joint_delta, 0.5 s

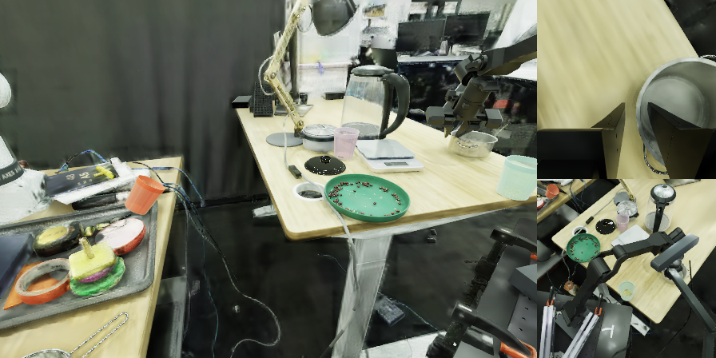R joints -19 128 107 -44 4 8, 500 -180 55, 38 -20 -90, -47 -89 0, 25. Camera -156 554 337, 86 -18 -48, -21 -98 -2

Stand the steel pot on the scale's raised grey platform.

R500508494513500500475
